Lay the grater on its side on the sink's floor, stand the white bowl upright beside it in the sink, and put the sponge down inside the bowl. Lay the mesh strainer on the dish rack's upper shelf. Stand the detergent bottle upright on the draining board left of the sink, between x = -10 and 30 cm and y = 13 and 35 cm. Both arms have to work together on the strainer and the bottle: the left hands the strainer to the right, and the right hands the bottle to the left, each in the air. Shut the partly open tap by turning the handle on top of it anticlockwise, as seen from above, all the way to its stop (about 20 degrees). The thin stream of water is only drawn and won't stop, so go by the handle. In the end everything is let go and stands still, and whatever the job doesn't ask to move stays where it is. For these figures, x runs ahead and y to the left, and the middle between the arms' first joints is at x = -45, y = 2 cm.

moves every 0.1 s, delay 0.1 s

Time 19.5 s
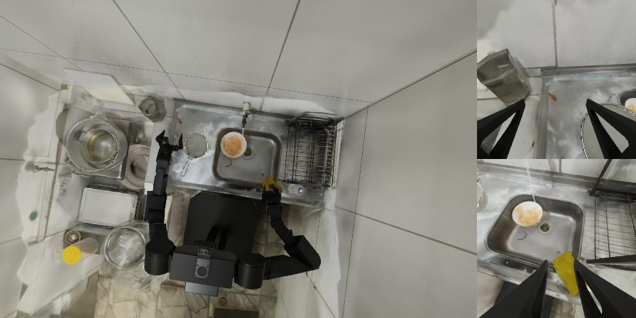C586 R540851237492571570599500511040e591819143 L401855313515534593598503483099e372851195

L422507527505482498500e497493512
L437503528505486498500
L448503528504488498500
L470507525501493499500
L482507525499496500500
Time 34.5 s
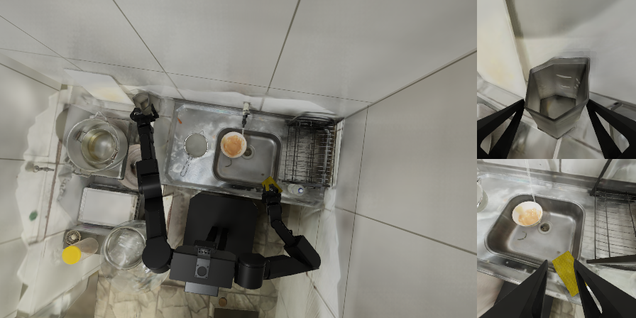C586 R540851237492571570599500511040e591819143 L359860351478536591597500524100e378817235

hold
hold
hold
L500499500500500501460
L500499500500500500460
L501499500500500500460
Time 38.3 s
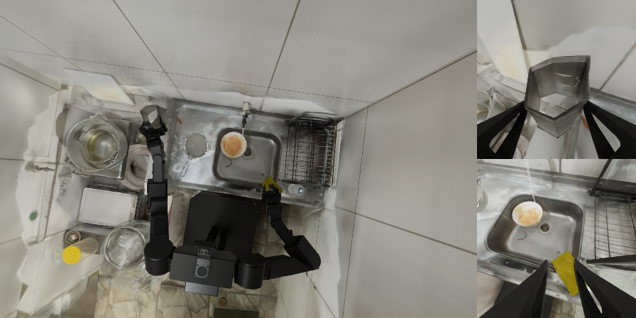C586 R540851237492571570599500511040e591819143 L381838323475539589596502526087e379845211

L552455474512507512490
L562456486515510518490
L565458495518511523490
L564467502518512526490
L563472505517512526490
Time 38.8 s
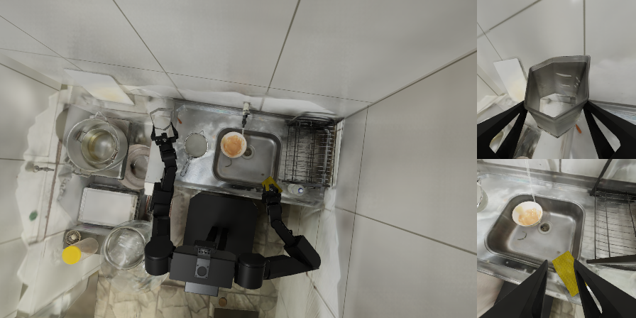C586 R540851237492571570599500511040e591819143 L405816316479503598593531519087e381847210

L562474504517511527490
L563475504518512526490
L566484499517514526490
L567489495516513526490
L568494490516514526490
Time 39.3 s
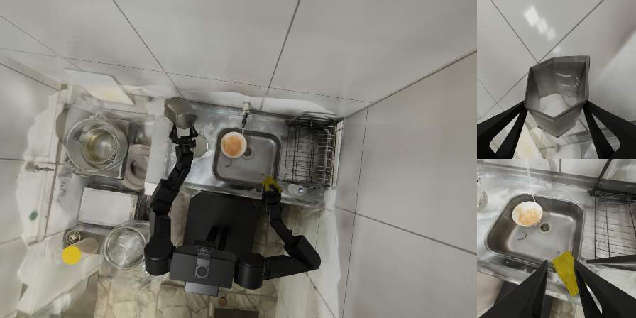C586 R540851237492571570599500511040e591819143 L436804314508465593573566518087e383844216

L568495488516515525490
L567500485515514525490
L565502483515514525490
L564509480514516526490
L562514478514516527490
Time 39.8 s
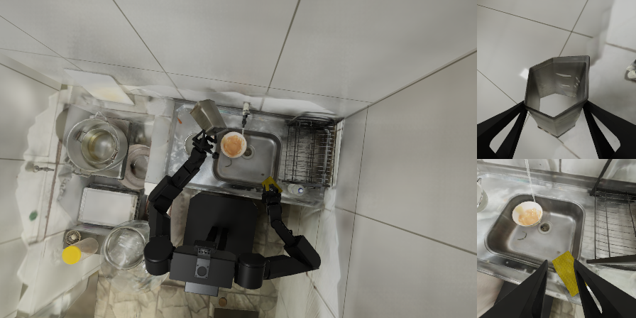C586 R540851237492571570599500511040e591819143 L470804304551453572544586525087e386838223

L557521476514516527490
L553525475514516527490
L548532474514515527490
L543537474514515528490
L538542474513515528490
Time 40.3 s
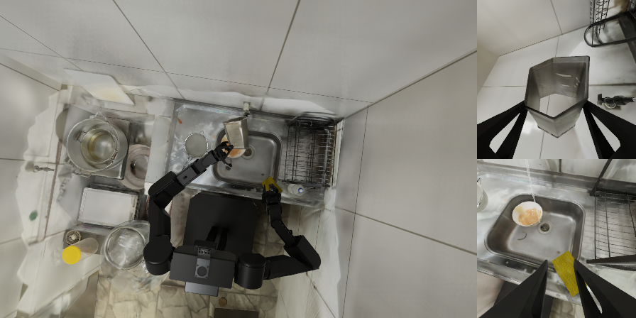C586 R540851237492571570599500511040e591819143 L498817286587472539511590542087e389831230

L535544474512515528490
L529546476512514528490
L524546478513514529490
L518546479512514529490
L514546481512514528490
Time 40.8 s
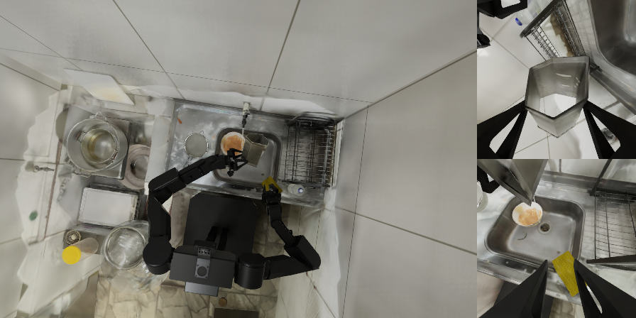C586 R540851237492571570599500511040e591819143 L510839273598511514483578560087e392823237

L506548484512514529490
L501551487512513530490
L494551491513512530490
L491552492513511530490
L490549493512511528490e525489508
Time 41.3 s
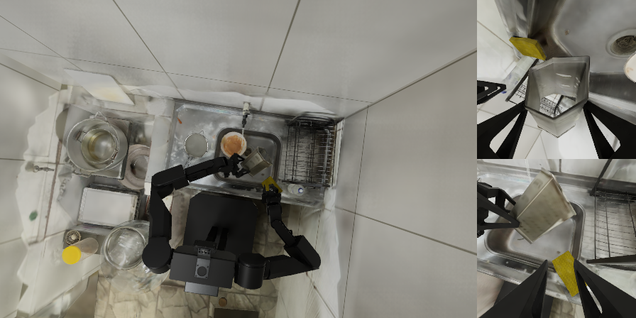C586 R540851237492571570599500511040e591819143 L510865263581559497467548581087e400814243

L491546492511511526490
L494534496507507519490
L497522500506504513490
L498509507504501506490
L499501509502500502490
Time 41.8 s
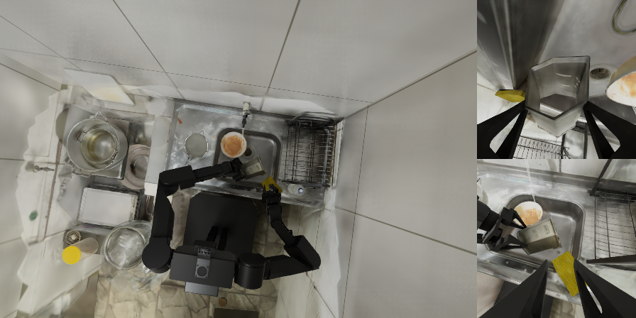C586 R540851237492571570599500511040e591819143 L506884257555583496468525591087e410812245

L500498510
L500498508
L500498507
L500498507
L501498506
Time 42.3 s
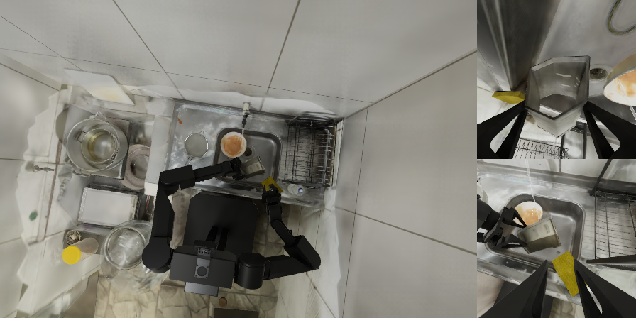C586 R540851237492571570599500511040e591819143 L506884259554584498467524591087e411811245

L501500503
hold
hold
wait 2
L500511499
L500522499
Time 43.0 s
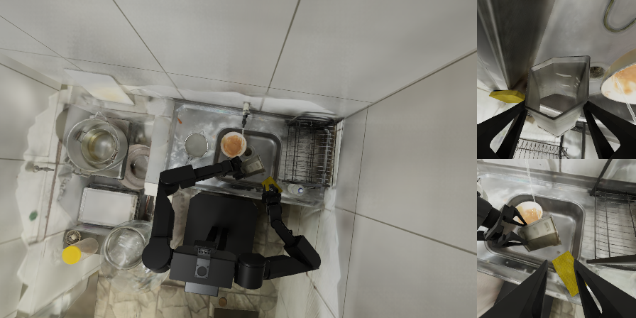C586 R540851237492571570599500511040e591819143 L507884260555584499467523592087e412812245

L499534497
L497542495
L496538492
L496529494
L498519497
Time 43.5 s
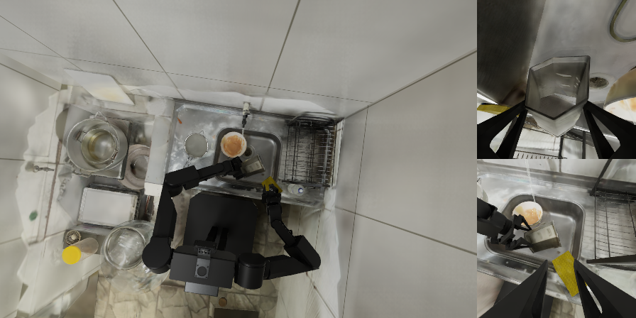C586 R540851237492571570599500511040e591819143 L506897259554584498467523592087e416816243

L499517498
L499512496
L499510494
L499507494499500500514
L499505494499500500514
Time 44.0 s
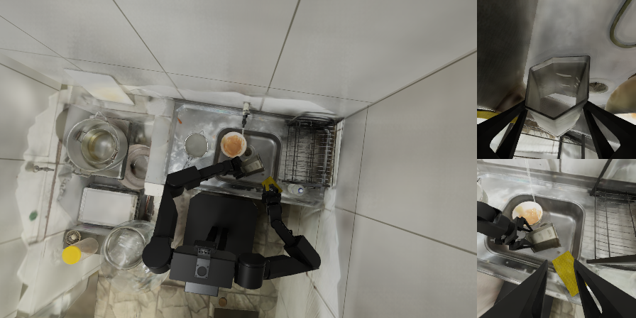C586 R540851237492571570599500511040e591819143 L507899261554584499467522592087e418818242

L499505494499500500513
L499506494
L498506494
L499504495
L499502498
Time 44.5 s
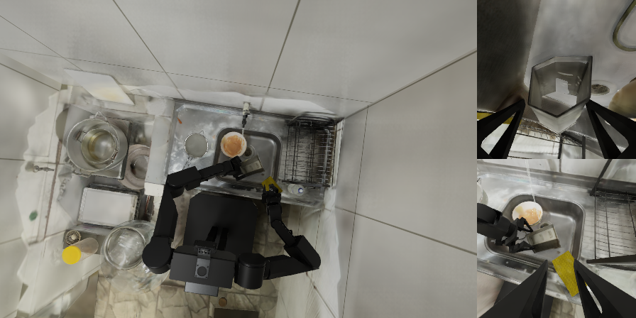C586 R540851237492571570599500511040e591819143 L506901260554584499467523591099e417818242

hold
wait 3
L495489501
L491478501
L489466500
L488457507
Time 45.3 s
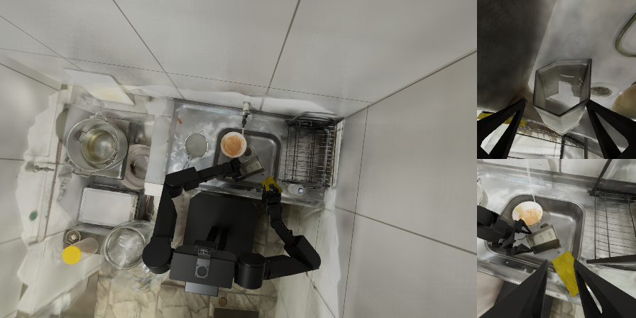C586 R540851237492571570599500511040e591819143 L504899257553585497467524591099e414817242

L491446509
L492442506
L490439504501501498476
L488438505501501498476
L496438505496495489467
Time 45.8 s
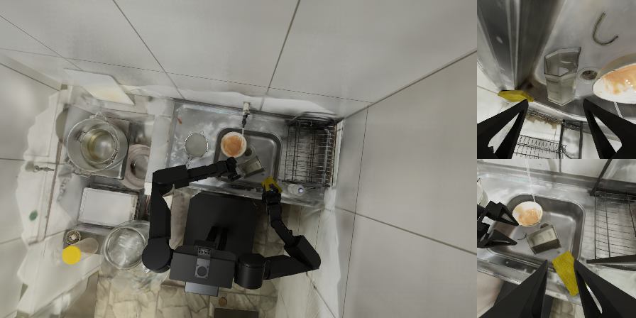C586 R540851237492571570599500511040e591819143 L497875258553585497467524591073e401808246

L505440504490489481483
L511448503486486476491
L515457500484485474500
L515467497482484474500
L514468498482484474500
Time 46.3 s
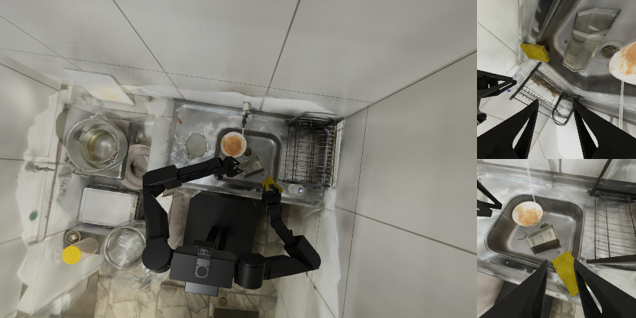C586 R540851237492571570599500511040e591819143 L503851260580560496463555575055e391809244

L509468503482483474500
L505470507482483475500
L498475511481482477500
L494476513480481478500
L488478516481480478500
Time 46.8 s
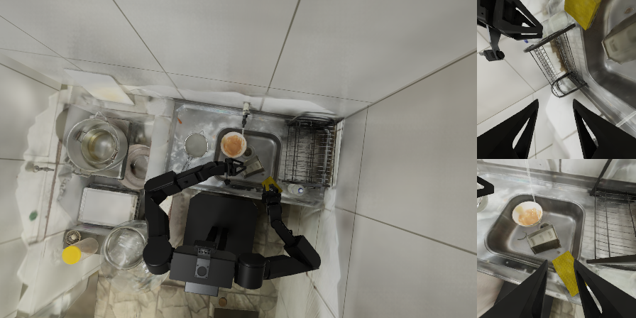C586 R540851237492571570599500511040e591819143 L506836265597517515478591535055e386826233

L483480518481480479500
L477485521479479480500
L473487524479479481500
L470490522478480482500
L467495521478479483500
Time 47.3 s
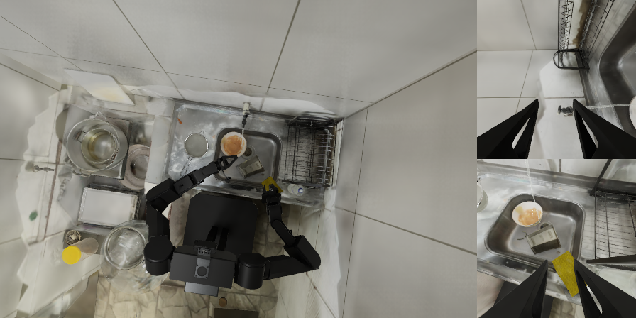C586 R540851237492571570599500511040e591819143 L493831277586499550506600493055e382840219

L463500517478479484500
L461506514477480484500
L456512511476480485500
L453517510475480486500
L450522505475481487500
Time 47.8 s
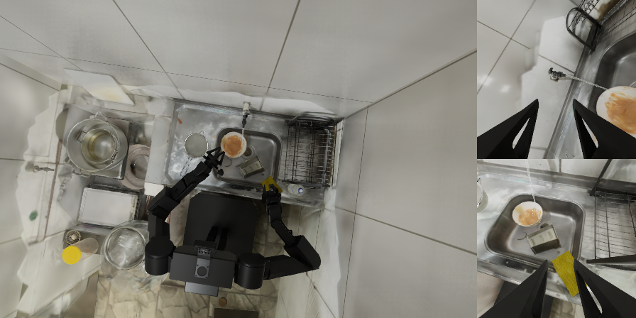C586 R540851237492571570599500511040e591819143 L471838285561509579539583460055e380850204

L449525502474481488500
L447529495473481489500
L447529491474482488500
L447530483473484489500
L446532478472484490500
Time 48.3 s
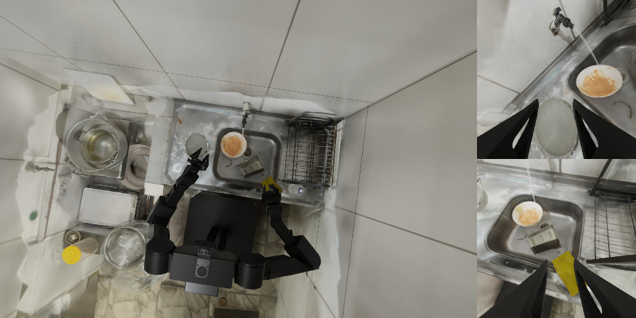C586 R540851237492571570599500511040e591819143 L446856282540543581568545443055e375856187

L446529472474485491500
L446530468475487492500
L450529467476489493500
L452527469477489493500e486497467
L464517478485491495500e492498476
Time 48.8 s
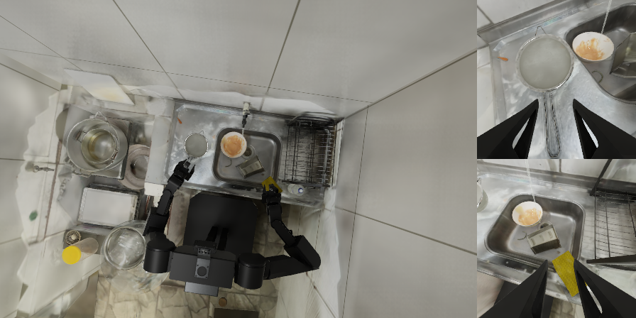C586 R540851237492571570599500511040e591819143 L423872266533572561585506447055e369856172

L474511486490493497500
L489504493495498498500
L493498501
L496498501
L497499501
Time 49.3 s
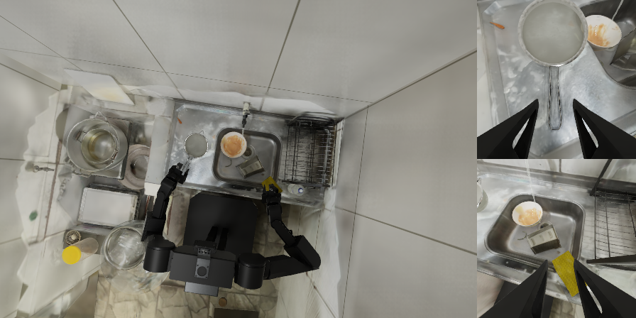C586 R540851237492571570599500511040e591819143 L417875262532577556587499451055e367856166

L497499501
L497499501
L497499501
hold
hold
